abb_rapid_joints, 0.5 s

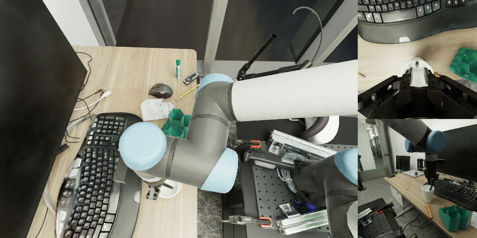R joints -189 -79 112 -122 -90 -5, 524 53 144, -1 0 -100, -7 -100 0, 26. Camera 458 156 727, 4 -46 -89, -100 -9 0
MoveAbsJ [-189.0,-78.8,111.7,-122.2,-90.0,-5.2], vmax, fine, tool0;
g_MoveTo 26.1;

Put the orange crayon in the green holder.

MoveAbsJ [-204.4,-97.0,138.3,-147.8,-78.8,-46.2], vmax, fine, tool0;
g_MoveTo 32.2;
